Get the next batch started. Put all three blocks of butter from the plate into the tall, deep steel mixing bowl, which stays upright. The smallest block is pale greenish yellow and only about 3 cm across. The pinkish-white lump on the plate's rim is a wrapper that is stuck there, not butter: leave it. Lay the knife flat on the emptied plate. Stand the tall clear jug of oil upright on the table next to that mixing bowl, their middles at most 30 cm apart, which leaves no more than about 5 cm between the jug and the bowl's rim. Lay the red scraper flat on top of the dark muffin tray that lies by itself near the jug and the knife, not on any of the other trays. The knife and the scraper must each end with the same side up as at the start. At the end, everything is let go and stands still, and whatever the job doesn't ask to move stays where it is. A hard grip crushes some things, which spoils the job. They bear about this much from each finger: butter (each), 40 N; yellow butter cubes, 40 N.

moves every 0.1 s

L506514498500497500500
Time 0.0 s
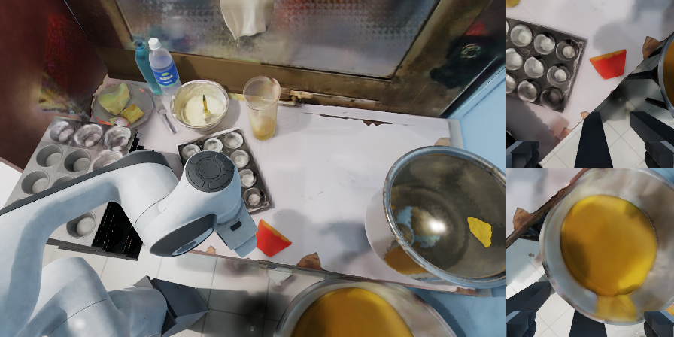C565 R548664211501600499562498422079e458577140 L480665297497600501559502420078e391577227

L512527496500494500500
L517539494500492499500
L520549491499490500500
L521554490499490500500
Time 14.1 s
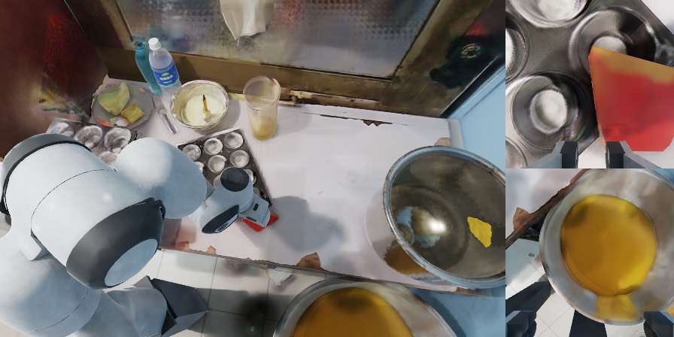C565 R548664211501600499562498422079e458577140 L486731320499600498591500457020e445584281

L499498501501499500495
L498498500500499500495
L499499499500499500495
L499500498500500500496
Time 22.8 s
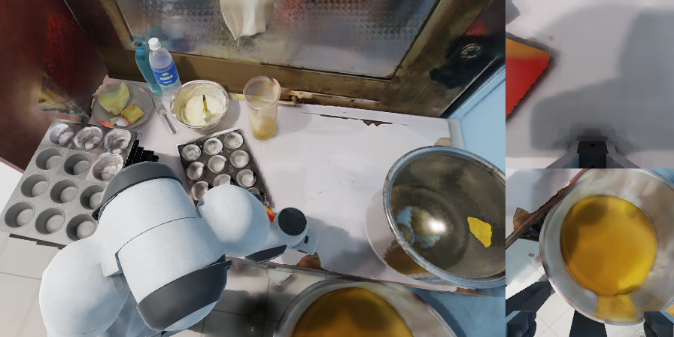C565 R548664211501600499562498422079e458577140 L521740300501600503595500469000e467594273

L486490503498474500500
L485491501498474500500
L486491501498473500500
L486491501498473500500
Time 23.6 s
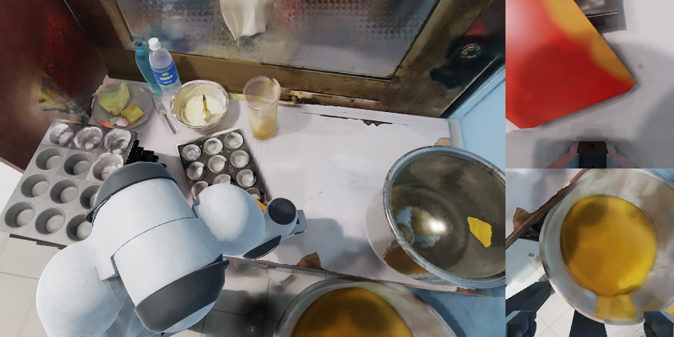C565 R548664211501600499562498422079e458577140 L514739305500600502598500521000e467593272

L487491500498473500500
L488492500498475499500
L489493499498478500500
L490494498499481500500
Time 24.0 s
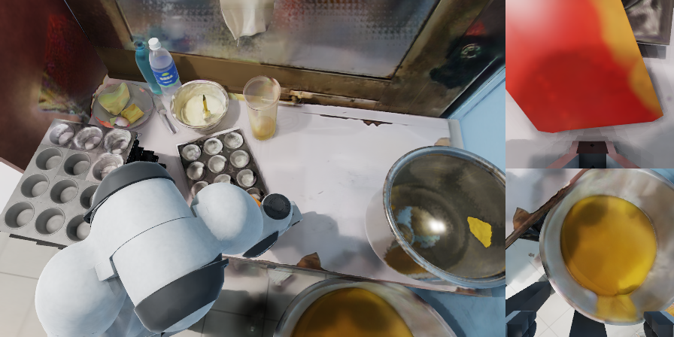C565 R548664211501600499562498422079e458577140 L511740308499600501590500544000e466593272

L492496497499487500500
L494499496499492499500
L496500495499496499500
L498500494
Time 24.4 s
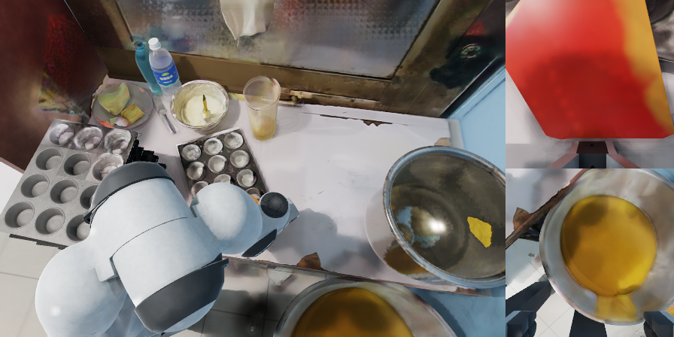C565 R548664211501600499562498422079e458577140 L510740308499600501586500551000e466593272

L499500495
L499500495
L500499495
L500499495
L500499495
L500499495
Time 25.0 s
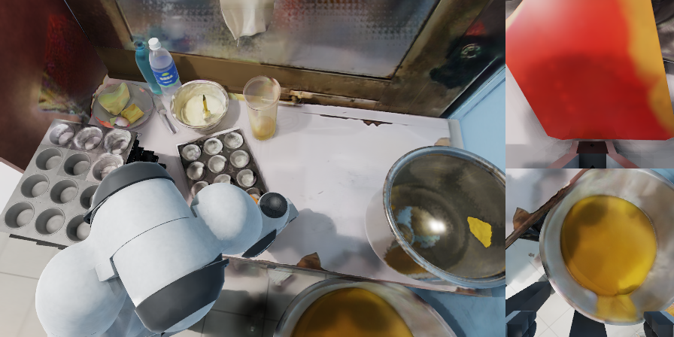C565 R548664211501600499562498422079e458577140 L510740308499600501585500553000e466593272

L500499495
L500499496
L500498499
hold
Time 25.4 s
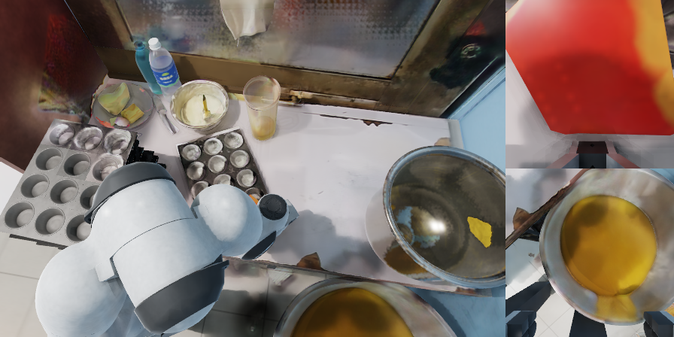C565 R548664211501600499562498422079e458577140 L510740307500600500585500553000e466593272

hold
hold
hold
hold
hold
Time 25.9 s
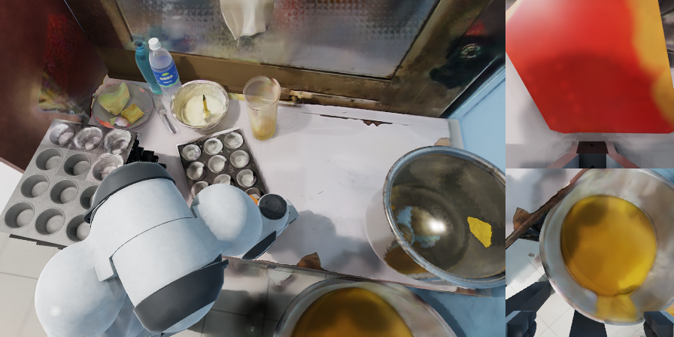C565 R548664211501600499562498422079e458577140 L510740307500600500585500552000e466593272

hold
hold
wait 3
L498501503
L496501506
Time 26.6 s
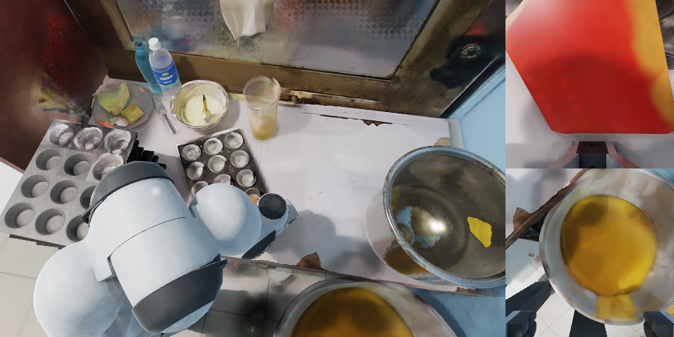C565 R548664211501600499562498422079e458577140 L510740307500600500585500552000e466593272

L494501509
L493501511
L493500511
L493500511
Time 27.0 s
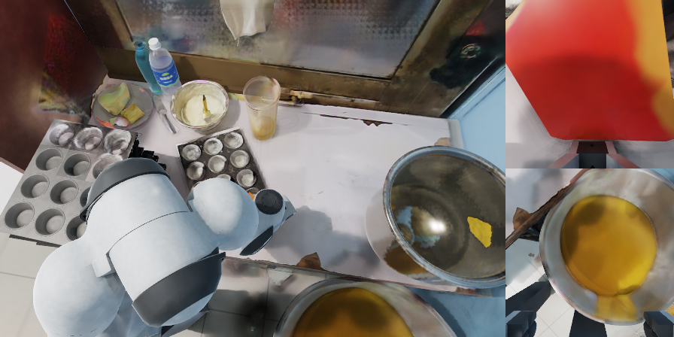C565 R548664211501600499562498422079e458577140 L507740310500600500585500552000e465592274

L494498510
L494496509
L495494509
L495492508
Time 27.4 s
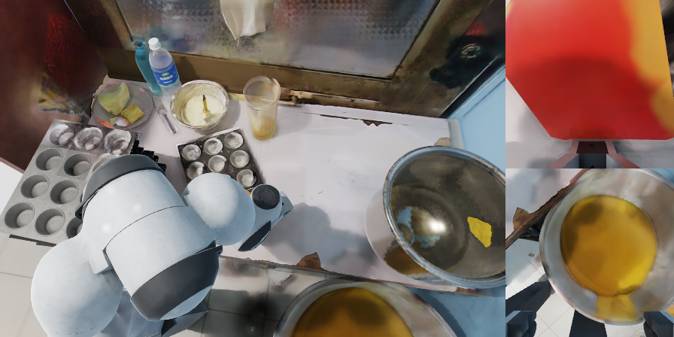C565 R548664211501600499562498422079e458577140 L506739313501600500585499553000e464592275

L494491509
L493491509
L493491510
L492491510
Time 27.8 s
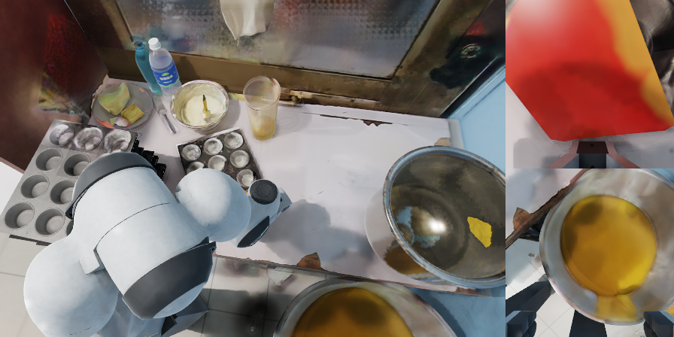C565 R548664211501600499562498422079e458577140 L505736315501600500585499553000e461590275

L492493510
L492494510
L493496509
L494498507
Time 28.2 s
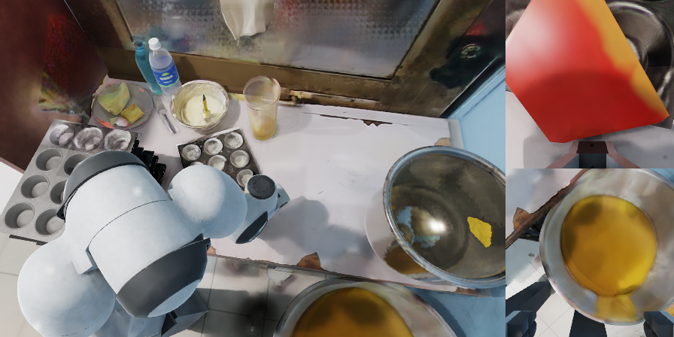C565 R548664211501600499562498422079e458577140 L503735318501600500585499553000e460589276

L495499505
L496500503
L497500503
L497500503
L497500503
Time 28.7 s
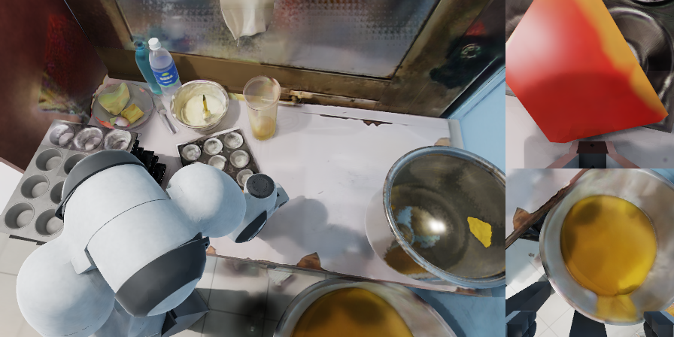C565 R548664211501600499562498422079e458577140 L503734318501600500585499553000e459589276

L498500503
hold
hold
hold
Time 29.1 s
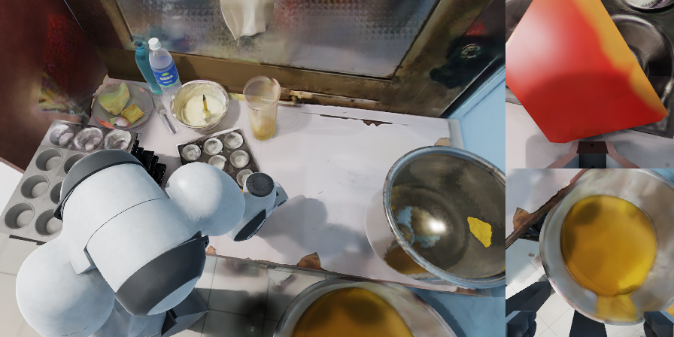C565 R548664211501600499562498422079e458577140 L502734319500600500585500552000e459589276

L502500499
L502500499
L502500499
hold
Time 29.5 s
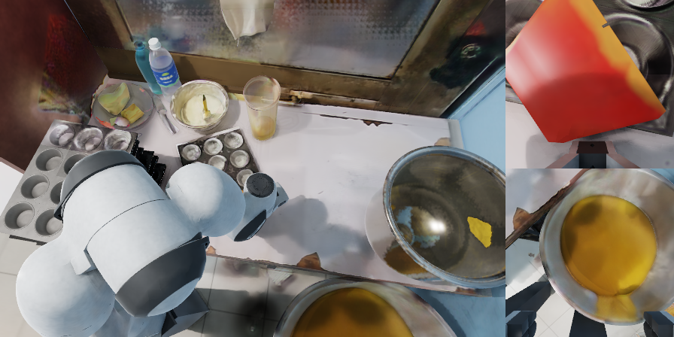C565 R548664211501600499562498422079e458577140 L502734319500600500586500551000e459589276

hold
hold
hold
L499501503
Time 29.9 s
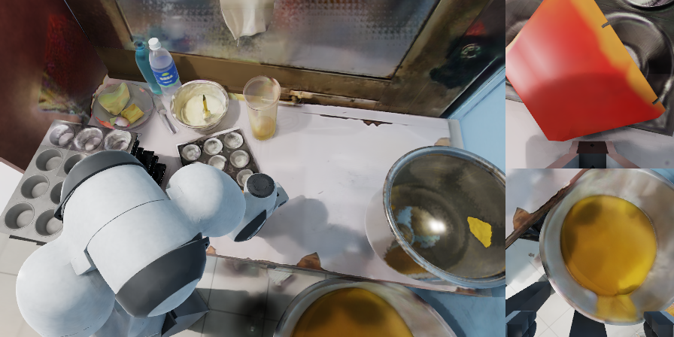C565 R548664211501600499562498422079e458577140 L502734319500600500585500552000e459589276

L497501506
L494501511
L492501514
L491501517
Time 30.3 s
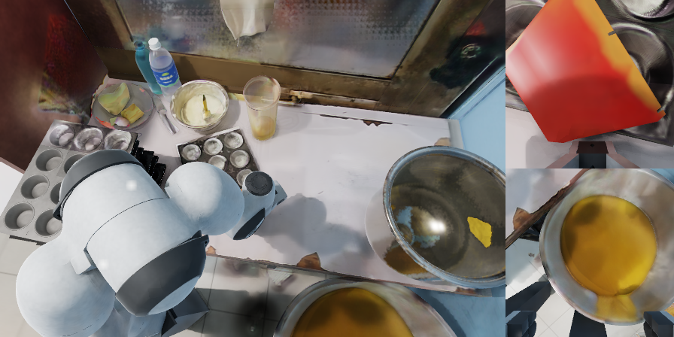C565 R548664211501600499562498422079e458577140 L501734320500600500584500554000e459589276

L490501518
L490501519
L490502519
L490502519499503500500
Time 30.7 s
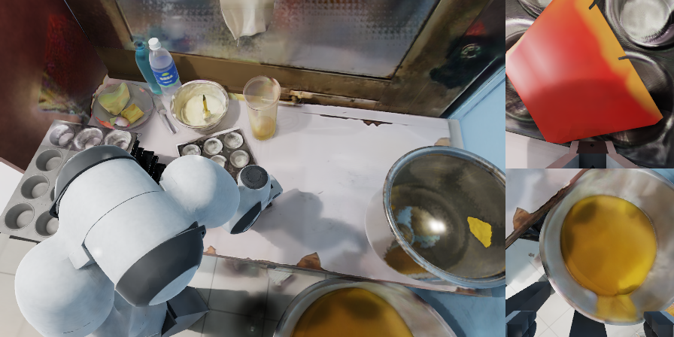C565 R548664211501600499562498422079e458577140 L498734325500600501584500555000e458589278

L490502519499503500500
L490503519499503500500
L490504520499503500500
L490504519499503500500
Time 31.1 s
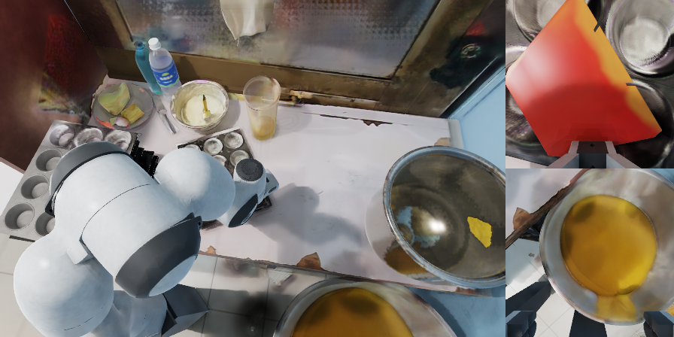C565 R548664211501600499562498422079e458577140 L495733329500600500583500555000e456589280

L492504517500503500500
L493505515500504500500
L496506511500504500500
L497506511499504500500
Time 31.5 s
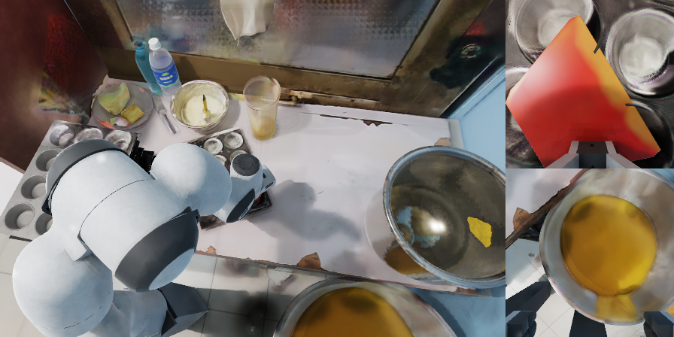C565 R548664211501600499562498422079e458577140 L493733332500600500584500555000e455589281

L496506511499503500500
L495506513499503500500
L495507513500503499500
L497507510500503499500
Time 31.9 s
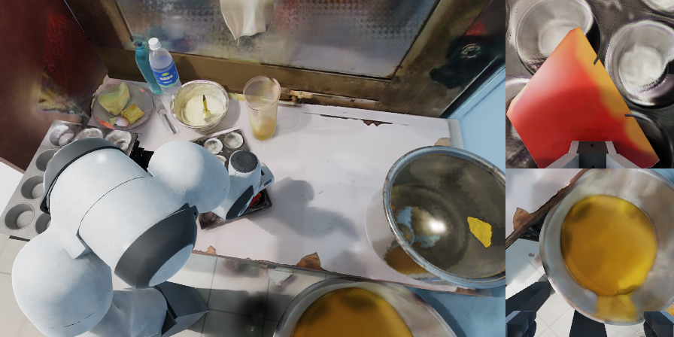C565 R548664211501600499562498422079e458577140 L492733334500600500583500555000e454589282

L499507508500503500500
L501507506500503500500
L501507505500504500500
L501508505500503500500
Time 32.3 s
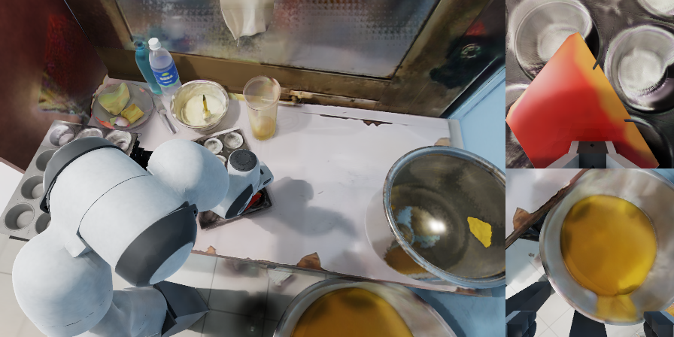C565 R548664211501600499562498422079e458577140 L491733335499600500584500554000e454589282

L501507504
L501506503
L501503502
L500502501
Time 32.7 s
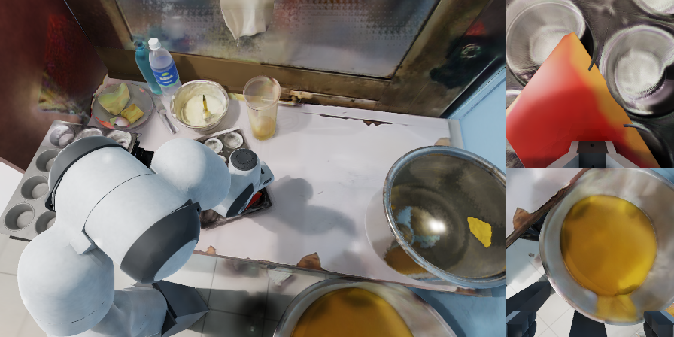C565 R548664211501600499562498422079e458577140 L492734336499600500585500553000e455590283

L500503500
L500502499
L500502499
L500502499
L500496499
L500490499
L501469501500503499537
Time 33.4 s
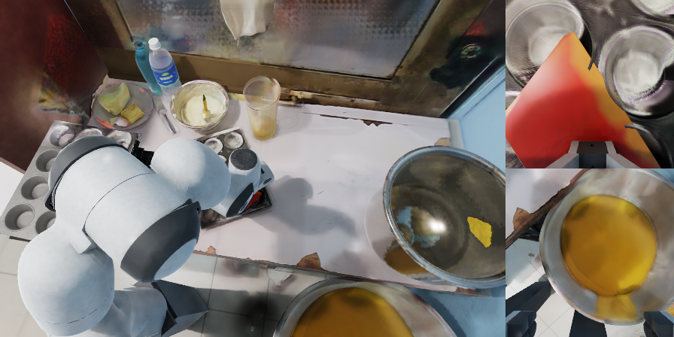C565 R548664211501600499562498422079e458577140 L492734336500600500585500552004e454590283

L503448502499506498537
L502435513499513497527
L499429523500519495506
L495433531500523495500
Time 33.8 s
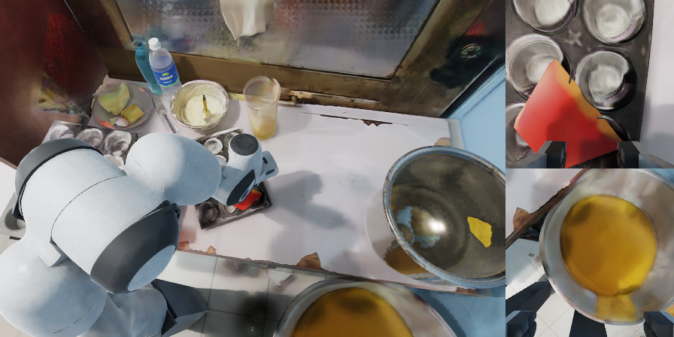C565 R548664211501600499562498422079e458577140 L494721342503600500591497540038e448585280

L492442534500525495500
L493449534499526495500
L497453533499526495500
L499455532499526494500
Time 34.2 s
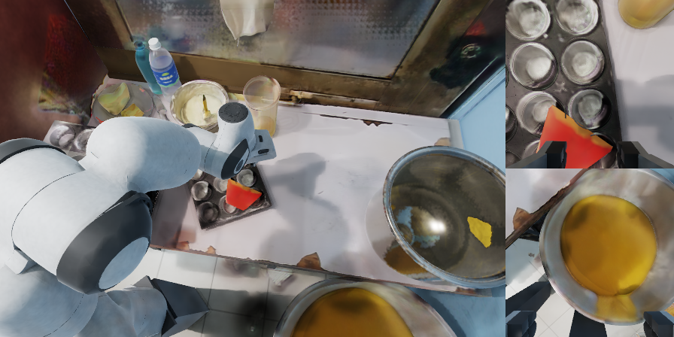C565 R548664211501600499562498422079e458577140 L491707355507600499599493515037e441581279

L501455532499526494500
L502454534499527493500
L502453536498527493500
L502453542498526493500
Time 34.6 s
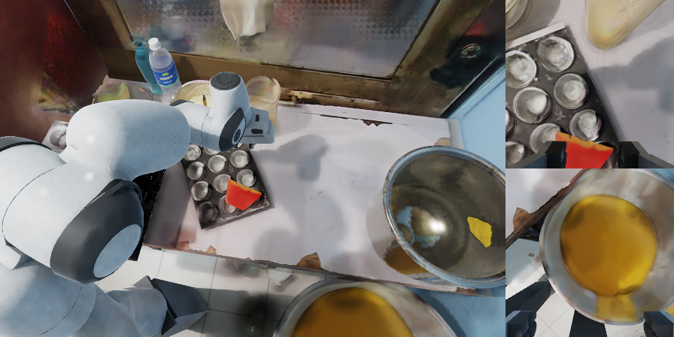C565 R548664211501600499562498422079e458577140 L490695367512599497599488488037e438581281

L503454548498526493500
L504462549499522494500
L505470548498518495500
L507477543498515496500
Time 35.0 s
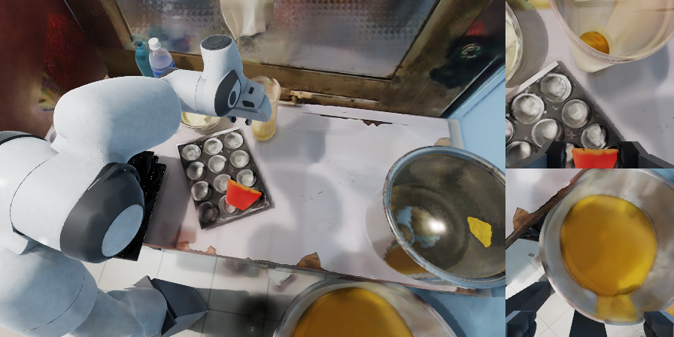C565 R548664211501600499562498422079e458577140 L489685380515599494593484468037e437583285

L508482543498512496500
L509483544498510496500
L508483544498509497500
L507484546498507497500
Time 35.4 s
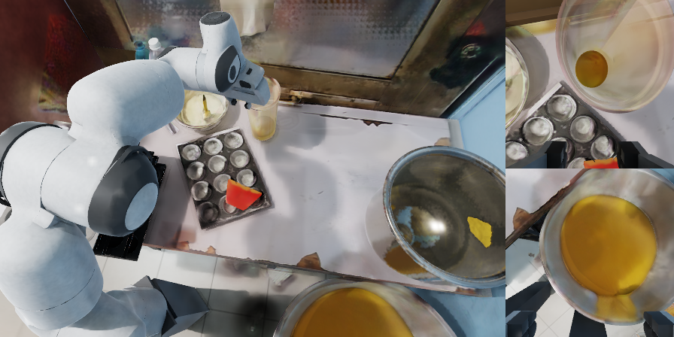C565 R548664211501600499562498422079e458577140 L489681393516598492589482458037e438588293

L507485547498505497500
L508487546498504498500
L509489534498503498500
L509491529
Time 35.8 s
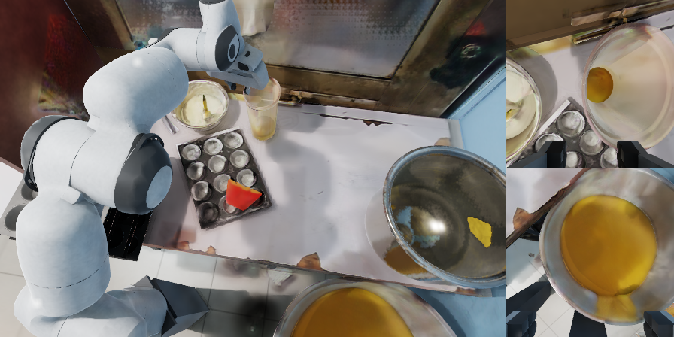C565 R548664211501600499562498422079e458577140 L488679407517598491587481454037e440597302

L509491525
L509490522
L508489520
L507489516
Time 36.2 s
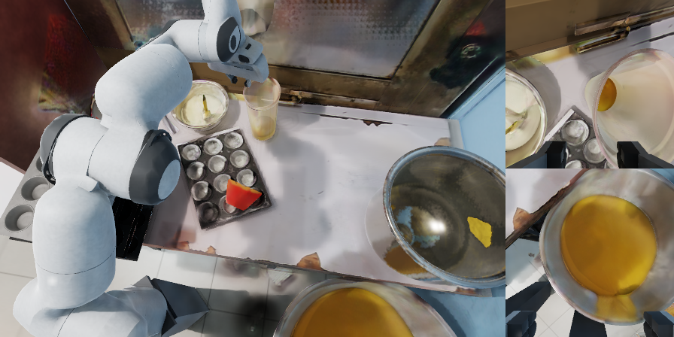C565 R548664211501600499562498422079e458577140 L489679414517598490586481454037e441603307

L507489513
L507489511
L507489509
L507489509
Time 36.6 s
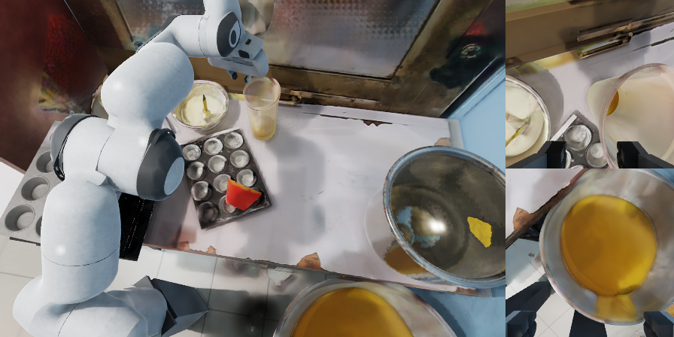C565 R548664211501600499562498422079e458577140 L489679417517598490586480454037e441607310

L507489507
L507489504
L507489501
L507488499
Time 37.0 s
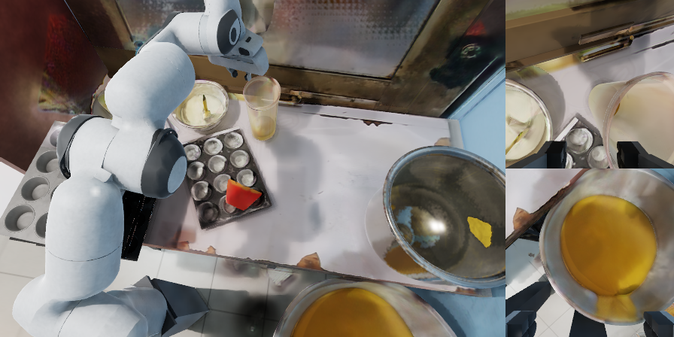C565 R548664211501600499562498422079e458577140 L489679419517598490586480453037e442610312

L506488498
L505489498
L503493498
L502497498
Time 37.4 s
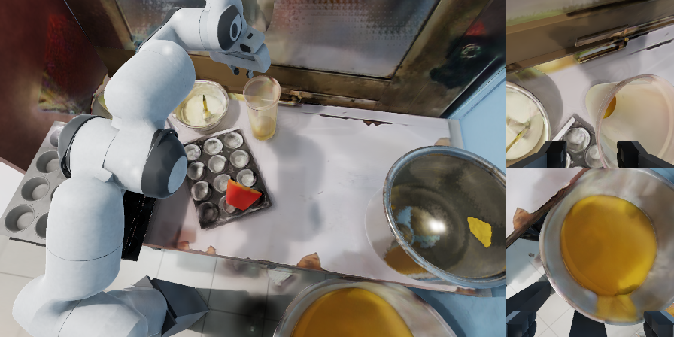C565 R548664211501600499562498422079e458577140 L490676419518598489586479453037e442610312

L501499498
L500500498
hold
hold
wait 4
